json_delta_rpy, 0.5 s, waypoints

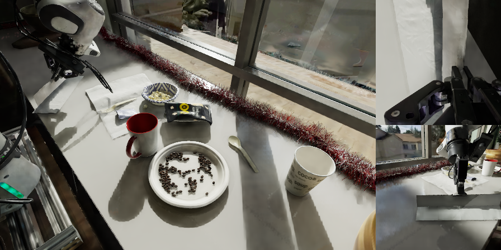R 340 -251 76, 44 50 -75, 54 52 66, 8. Camera -539 -140 485, 53 -51 -67, -68 -73 2

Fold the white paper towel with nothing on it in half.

{"arm": {"position": {"x": -22.8, "y": -40.1, "z": -26.6}, "rotation": {"roll": 4.7, "pitch": -7.2, "yaw": 0.5}, "grip": 0.00}}
